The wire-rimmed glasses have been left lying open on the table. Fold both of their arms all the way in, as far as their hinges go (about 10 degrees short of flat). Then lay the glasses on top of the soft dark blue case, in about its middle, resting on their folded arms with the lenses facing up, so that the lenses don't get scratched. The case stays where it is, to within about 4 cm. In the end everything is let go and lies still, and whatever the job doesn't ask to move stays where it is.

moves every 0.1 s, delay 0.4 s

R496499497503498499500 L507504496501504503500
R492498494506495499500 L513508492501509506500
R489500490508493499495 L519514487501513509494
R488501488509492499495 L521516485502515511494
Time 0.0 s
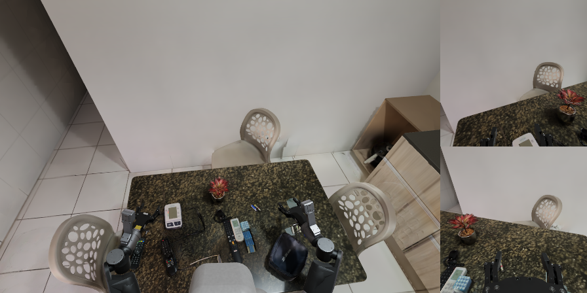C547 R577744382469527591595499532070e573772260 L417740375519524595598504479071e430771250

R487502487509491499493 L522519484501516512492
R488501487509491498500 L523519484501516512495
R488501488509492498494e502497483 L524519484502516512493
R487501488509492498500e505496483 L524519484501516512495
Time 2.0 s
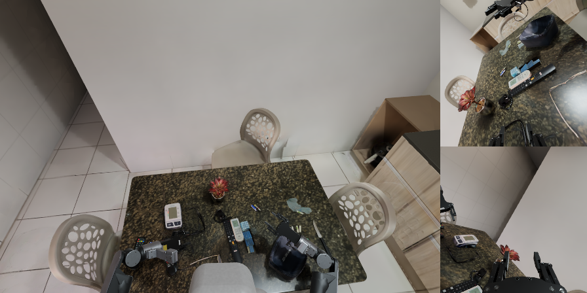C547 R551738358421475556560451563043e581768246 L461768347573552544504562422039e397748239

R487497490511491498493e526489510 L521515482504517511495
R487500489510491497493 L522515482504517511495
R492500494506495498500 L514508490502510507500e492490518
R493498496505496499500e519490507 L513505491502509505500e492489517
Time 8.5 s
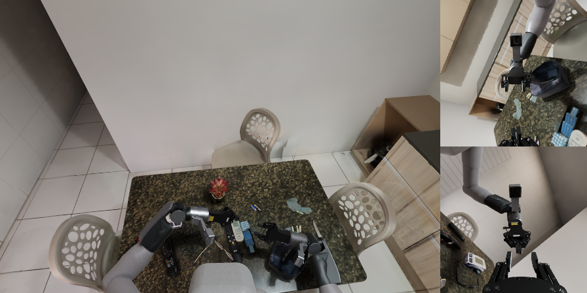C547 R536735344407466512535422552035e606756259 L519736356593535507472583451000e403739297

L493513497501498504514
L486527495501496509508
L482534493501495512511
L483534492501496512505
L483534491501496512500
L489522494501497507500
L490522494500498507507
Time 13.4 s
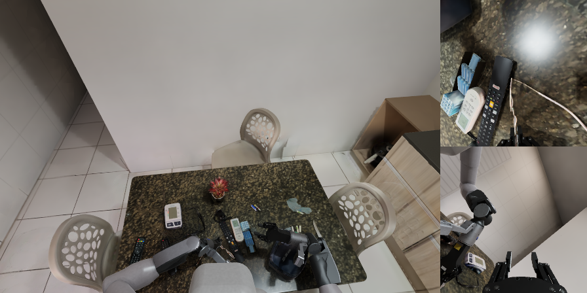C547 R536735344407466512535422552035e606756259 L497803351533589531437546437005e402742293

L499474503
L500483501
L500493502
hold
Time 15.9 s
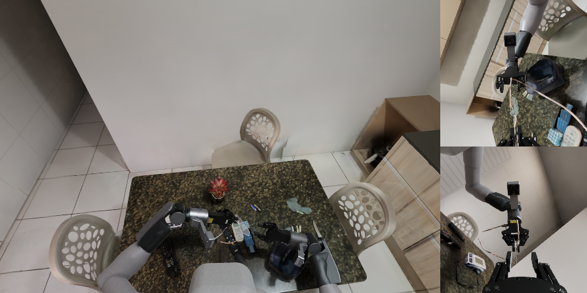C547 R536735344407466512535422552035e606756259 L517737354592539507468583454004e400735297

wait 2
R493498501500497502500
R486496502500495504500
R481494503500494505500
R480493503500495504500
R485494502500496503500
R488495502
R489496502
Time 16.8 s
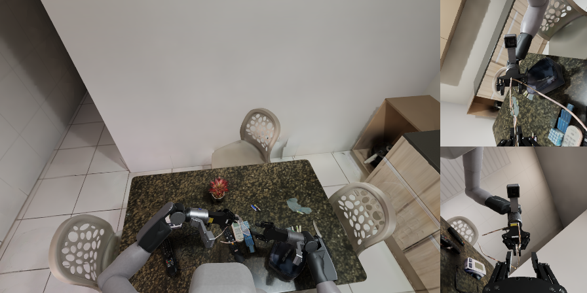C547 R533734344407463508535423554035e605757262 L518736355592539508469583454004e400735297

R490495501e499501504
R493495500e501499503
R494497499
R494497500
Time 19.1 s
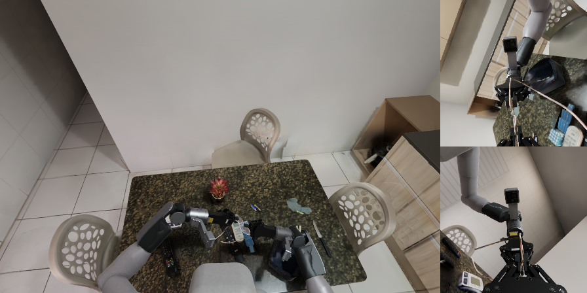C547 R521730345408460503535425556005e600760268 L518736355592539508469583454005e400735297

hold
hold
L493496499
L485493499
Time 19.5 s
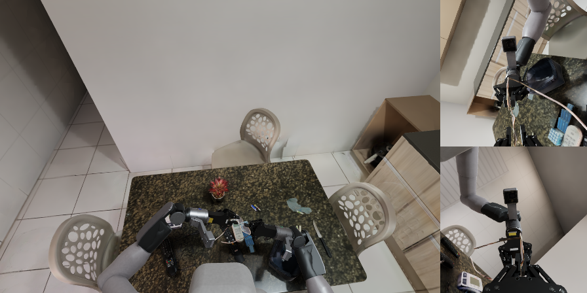C547 R522730345409460503535425556005e600760267 L518736355592539508468583454017e400735297

R503500504499501500496 L482493499
R506500507497503499496 L484494497502499500500
R513498517494506499496 L487496492503498499495
R519498522491508498496 L488497489503497498495
R523498527490510497496 L492500487503496498493
R524498527489511497496 L495502487503496498495
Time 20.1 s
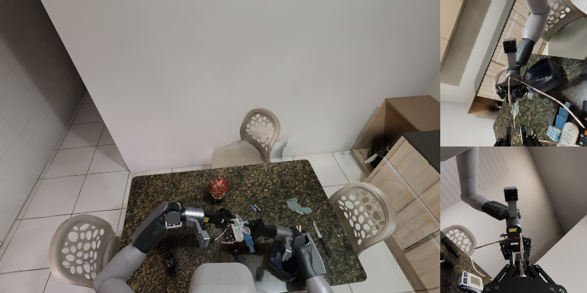C547 R522730346408460505535425556005e600760267 L513734354592539508469583454017e396733294

R518498519492508498496 L498502489502497498500
R518498519492507498496 L499503490503497498500
R521498525490509497496 L499503489504496498500
R517497519493508497496e504497497 L499503491502497499500
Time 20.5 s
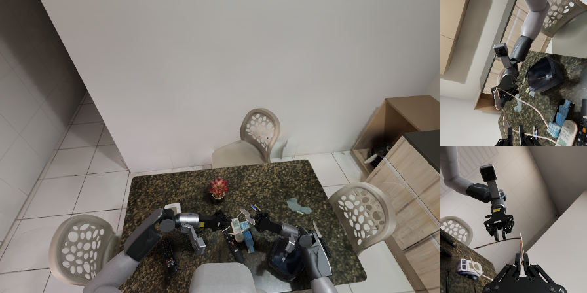C547 R529729356409464521541432561005e603758265 L509733350592536514473586457010e391732288

R514497515492508498496e503497494 L505508497503495497492
R516495517489510499496 L511511503506492495492
R514495513490510498496 L520519505506491494500
R510495507491509498496 L525521510507490493500
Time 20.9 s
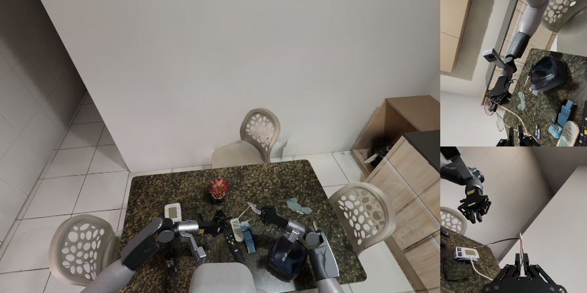C547 R537729365411472536546439565005e606756264 L509734346593532520478589460007e389732281

R505497503494505499496 L520517506504494495500
R504497502494505499496 L520518507503494495500e519527497
R506496504492507499496 L523519515506491494500e525532497
R504495502494506498496 L522519510504492494500
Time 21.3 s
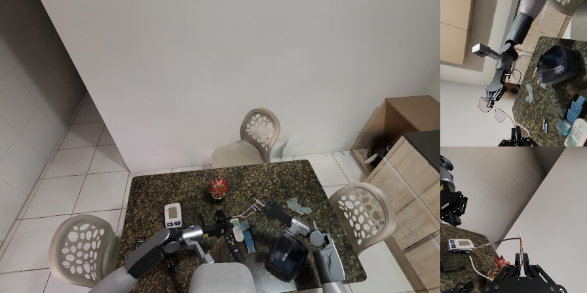C547 R542727372417480551554447566005e608754260 L514738350591523535488594468000e390737278

R504496502494506499496 L522519510504492494500
R505496503492507499496 L524520514506491494500
R504496502494506499496 L522520510504493495500
R504495502494506499496 L522519511505492494500
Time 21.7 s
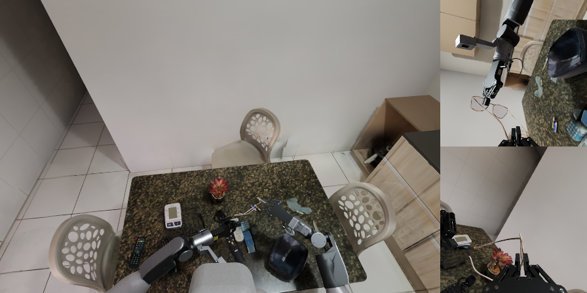C547 R545726374421487560559453566005e610751257 L522745355588513547498597476000e398748278

R505496504493507499496 L521518514506491494500
R504495503494506499496 L521521510504493495500
R502496501497503499496 L513512506502496497500
R501497500498502499496 L510510505501497498500
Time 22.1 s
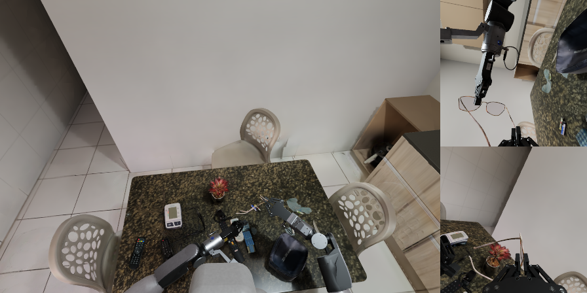C547 R547725376428494569564459565005e612749254 L530751361582502558508599486000e408757278

R502498501497503499496 L510508507503496498500
R502497501497503500496 L511510505502496498500
R502497501498502500496 L509509504502497498500
R501498501498502499496 L507507503502497498500
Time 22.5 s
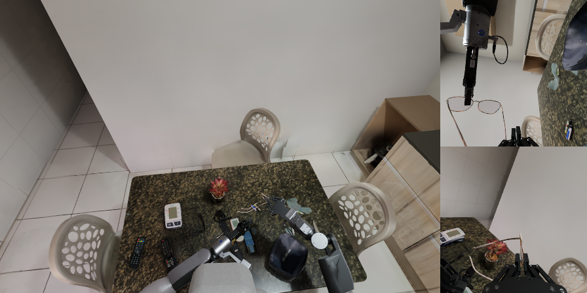C547 R548724377433500574569463563005e613748253 L536756365576493565515599493000e418763278

R501497501 L505506503
R500496500499501500496 L505505502501498499500
R501497501 L505504503
R501496501499501500496 L506506502501498499500
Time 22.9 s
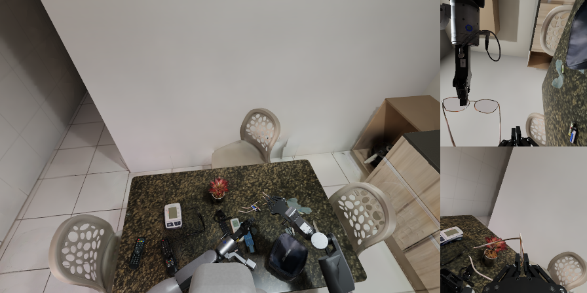C547 R549724378436504576571465562005e613748253 L539759368572488568518598498000e424765279

R501497501 L504504502
R500496500 L503503501
R500497500
R500497500
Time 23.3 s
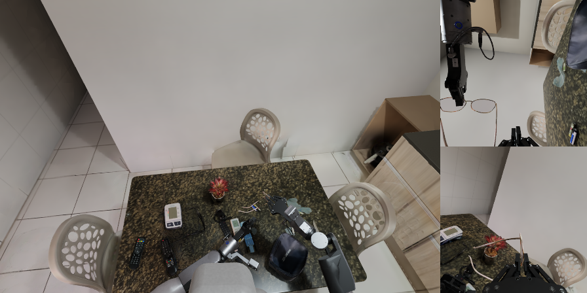C547 R550724378437506577572467561005e614747254 L541761369570486570520598500000e427766279

R499497500
R499497500
hold
hold
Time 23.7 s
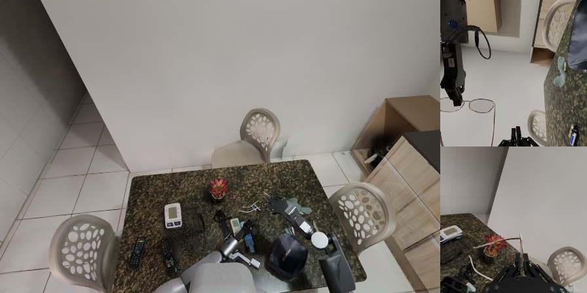C547 R550724378437506578572467561005e614747254 L542762369570485570520598501000e429767279

hold
L499498504504497499500
L499496508508493498500
L500496511511490498500
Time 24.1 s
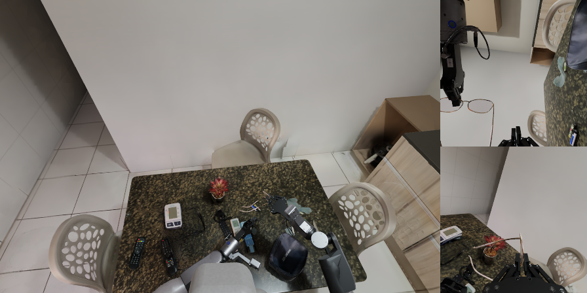C547 R550723378437506578572467561005e614747254 L542762369570485570520598501000e429767279

L500496513513489499500
L504492518510492499500
L508487523507494499500
L500472513504496499500
L490464500
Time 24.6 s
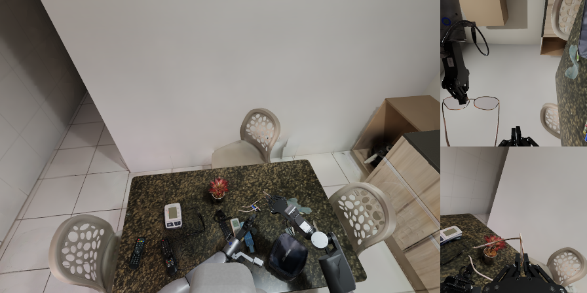C547 R550723378437506578572467561005e614747254 L541759373561474575521596517000e434768280

L490463493
L494467494
L502470495
L506471496
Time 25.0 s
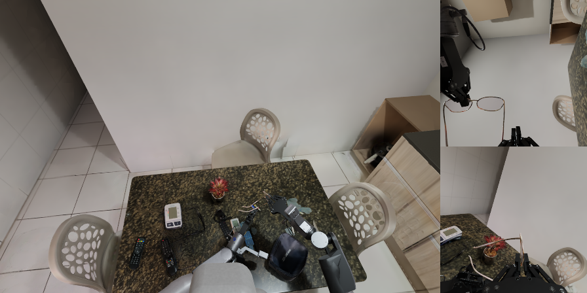C547 R550723378437506578572467561005e614747254 L542752379555467577520595526000e440768283

L512472497
L516473497
L516478498
L514482499
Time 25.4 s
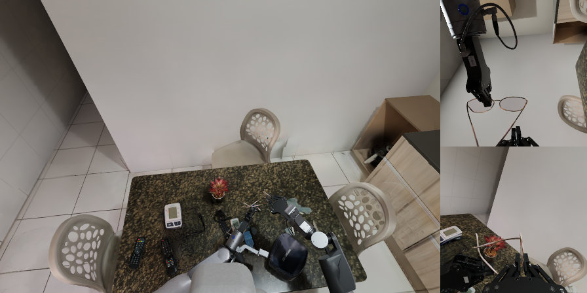C547 R550723378437506578572467561005e614747254 L541740376555467577520594526000e437767284

L510489500
L506494501e501495510
L496497493e490497503
R499501499 L487497484
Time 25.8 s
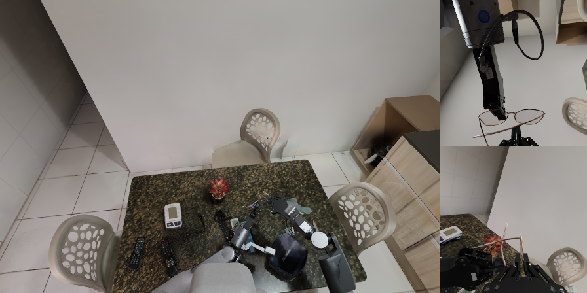C547 R550723378437506578572467561005e614747254 L547731376555467577520594526000e440766287

L481495477
L479495475
L476480477
L473468481
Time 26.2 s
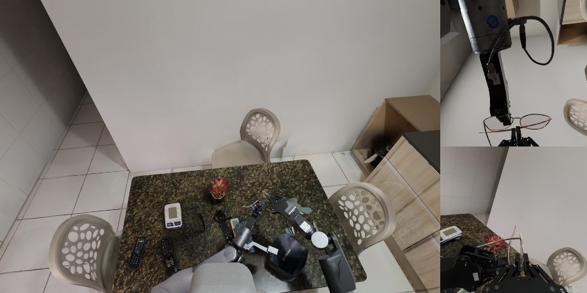C547 R550723378437506578572467561005e614747254 L547728374555466577520594527000e439765289

L477465497
L482471512
L494497517
L504519516
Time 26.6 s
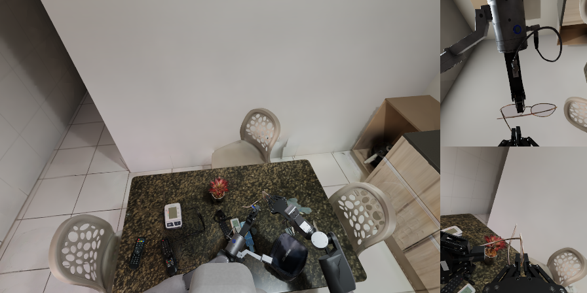C547 R550723378437506577572467561005e614747254 L539723365555467577520595526000e431765285

L507527512
L512523509
L518521509
L524519510
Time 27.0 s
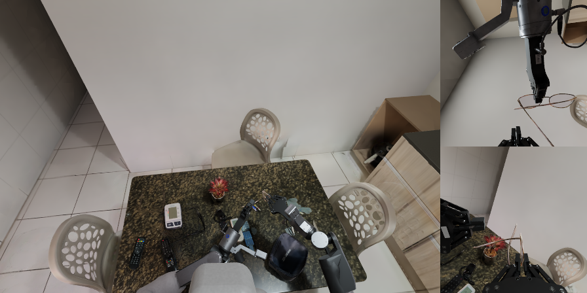C547 R550723378437506578572467561005e614747254 L534716368555466576521594528000e427763287

L527515510
L523512508
L518514506
L512510504
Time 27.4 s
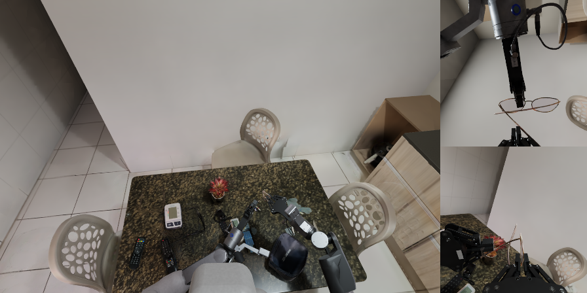C547 R550723378437506578572467561005e614747254 L540725373555466577520594527000e432764287

L509505503
L498504498
L490507493
L491507494
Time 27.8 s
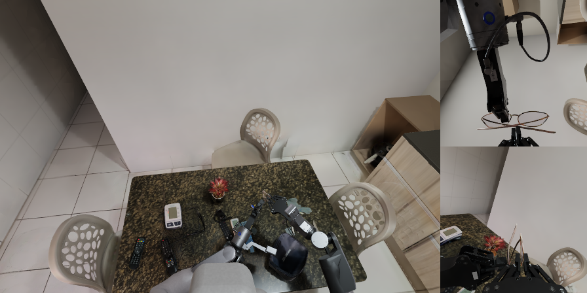C547 R550723378437506578572467561005e614747254 L548730376555467577520594527000e440765289

L493507493
L492505492
L492507493e488499497
L493505494e490499498
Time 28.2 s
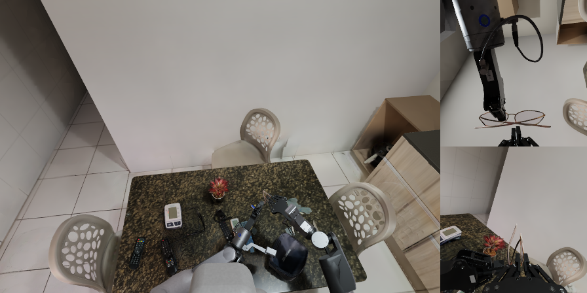C547 R550723378437506578572467561005e614747254 L547732375555466577520594527000e439765288

L494504495
L494503495
L495505495
L495504495
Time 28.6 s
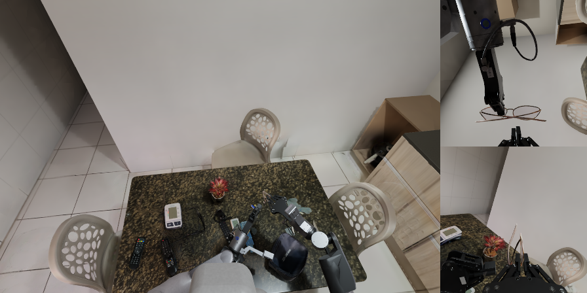C547 R550723378437506578572467561005e614747254 L544734372555467577520594527000e436766286

L496503497
L498502498
hold
hold
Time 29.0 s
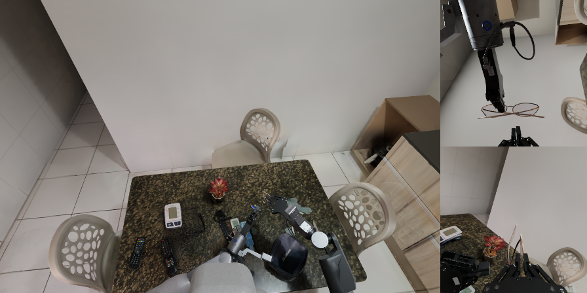C547 R550723378437506578572467561005e614747254 L542735370555466576520594527000e434766285

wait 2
R503505495501499495496 L493500499499500499500
R506510489503498491496 L486499499497500497500
R510516484505497487496 L479498499495499494500
R512520481506495484496 L476497498494498493500
R513521480506495483496 L475498497494498493500
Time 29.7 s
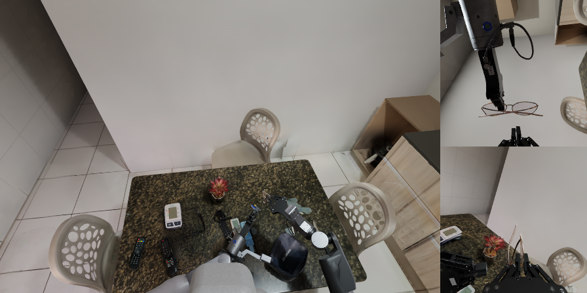C547 R550723378437507577571466561005e614747253 L541735370555467577521594526000e432766284

R515521481506496484496 L474498497494498493500
R515521480506496484496 L474498497493498493500
R516521480506496484496 L475497498493499493500
R516520480506496484496 L485498499496499496500
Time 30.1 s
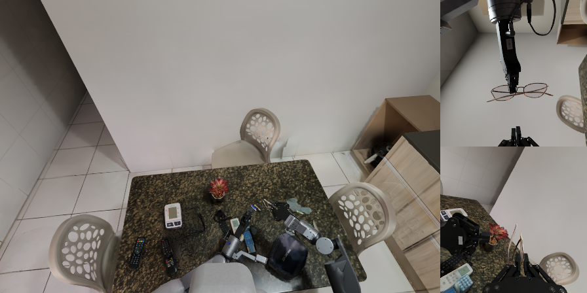C547 R553729371434513574558447561005e615744247 L534734368551467579528594521000e428766279

R515520481506496484496 L494499500
R515521480506496484496
R516522479506496484496
R516524478506496485496
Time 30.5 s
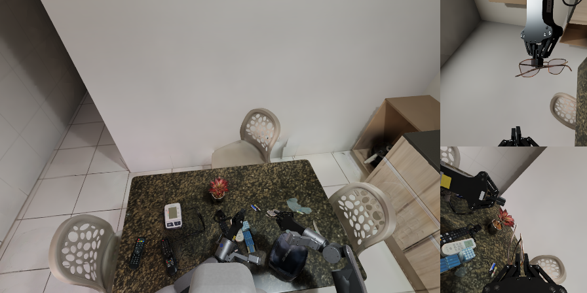C547 R557736363432520571541430559005e614742239 L525734367547470583536592513000e424767274

R516525477506496485496
R517526477506496484496
R518525477506496484496
R512515487503498492496
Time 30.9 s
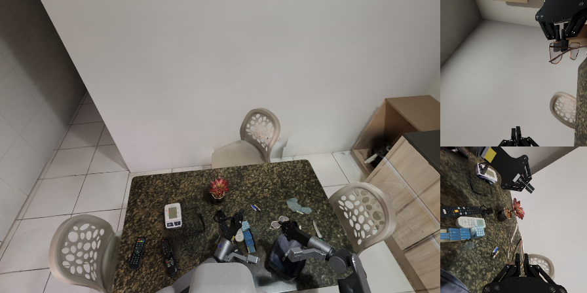C547 R563745354433530568515416552005e610741231 L524733367546470583537592513000e424767273

R512515487503498492496
R514521481506496486496
R511515487504498491496
R510515487503498493496
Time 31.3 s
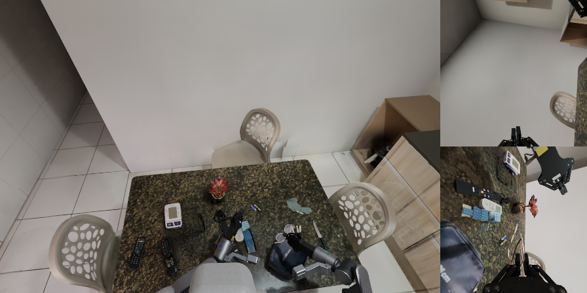C547 R568755345435538566492411544005e604742224 L523733367546470583537592513000e424767273

R513521482505496488496
R514526483506497488496
R511524488505499492496
R506514495503500497496e486506497
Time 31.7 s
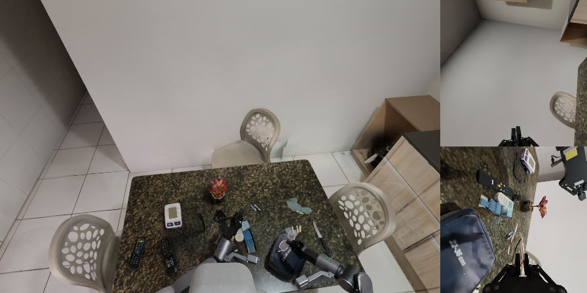C547 R572762339437544565476410538005e598744220 L523733367546470583537592513000e424767273

R504513499502500499496e501493493
R503518498
R502518496499500499496
R501513498
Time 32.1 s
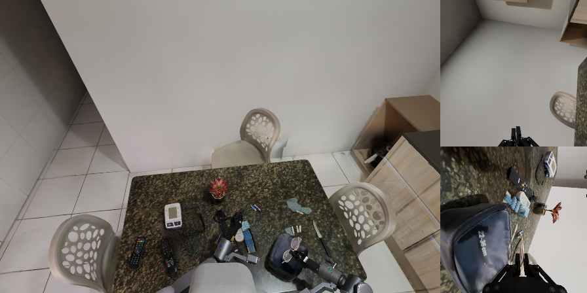C547 R576771332441549564461413531005e589750218 L523733367546470583537592513000e424767273

R501510499
R501509499e504493496
R500508499e506491495
R501509499
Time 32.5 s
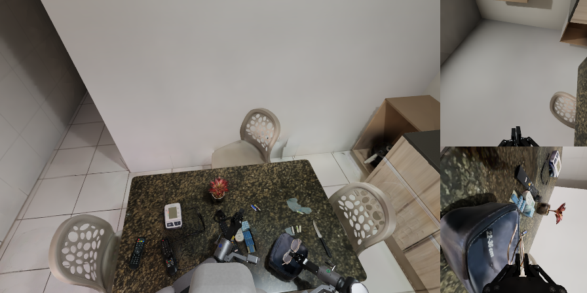C547 R577777332442549565459413529005e590748216 L523733367546470583537592513000e424767273

R501508500
R501507501e508491497
R501505501e512485495
R501506498
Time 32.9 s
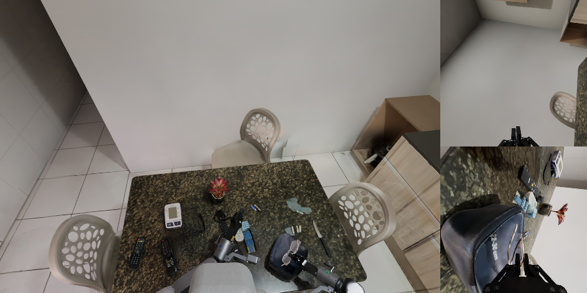C547 R577781332442549565459413529005e591746215 L523733367546470583537592513000e424767273

R501503499
hold
hold
hold
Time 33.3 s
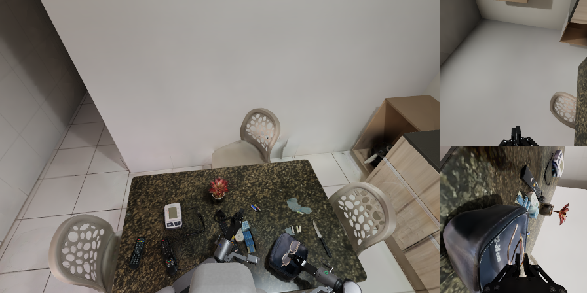C547 R577783332441549565460413529005e594743215 L523733367546470583537592513000e424767273

R501500500501501500514
R501500500501500500509
R500500500500500500507
hold
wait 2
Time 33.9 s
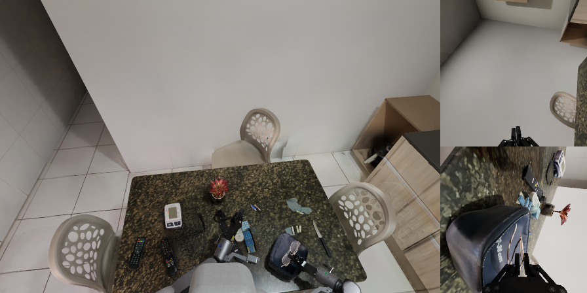C547 R578783331442549565460413529010e594743214 L523733367546470583537592513000e424767273

R502499497
R505498494
R509496489e508480491
R513496485e511473488
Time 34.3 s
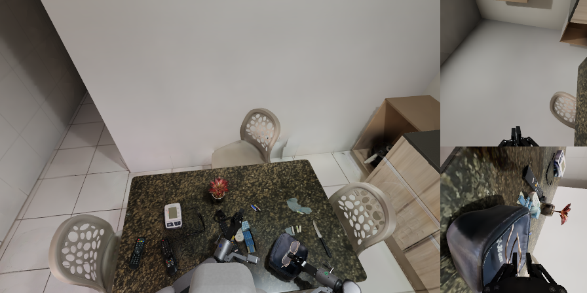C547 R578783331442549565460413529014e594743214 L523733367546470583537592513000e424767273

R519484476
R524468471
R516477480e505469486
R507495492e504481493
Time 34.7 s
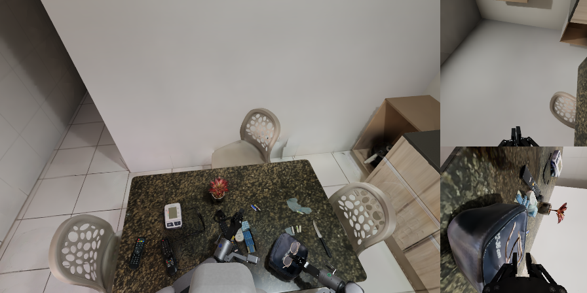C547 R580781329441547566460413527014e595739212 L523733367546470583537592513000e424767273

R500503497
hold
hold
hold
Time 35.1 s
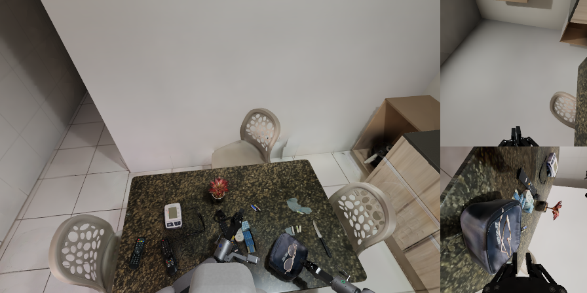C547 R587772322442548566460413528014e597729207 L523733367546470583537592513000e424767273

hold
hold
hold
hold
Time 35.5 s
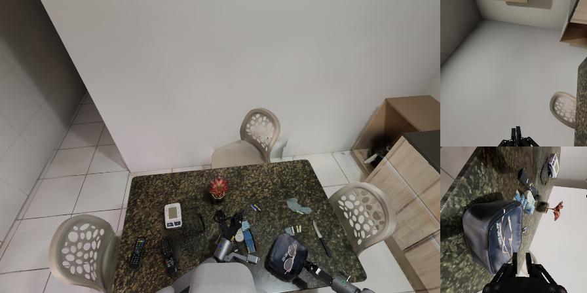C547 R587772322442549565459413529014e598727207 L523733367546470583537592513000e424767273

hold
hold
hold
hold
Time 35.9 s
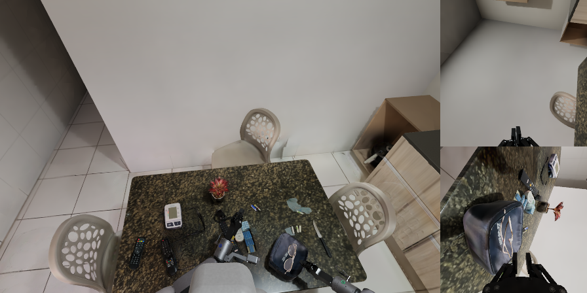C547 R587773322442549565459413529014e598727207 L523733367546470583537592513000e424767273

hold
hold
hold
hold
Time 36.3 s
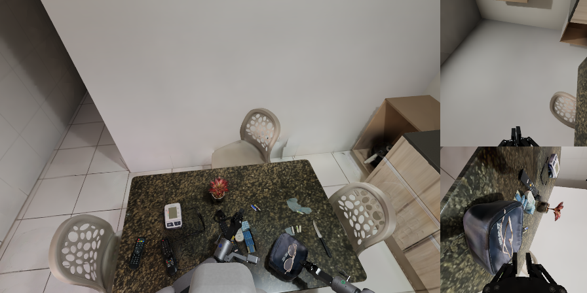C547 R587773322442549565459413529014e598727207 L523733367546470583537592513000e424767273

done
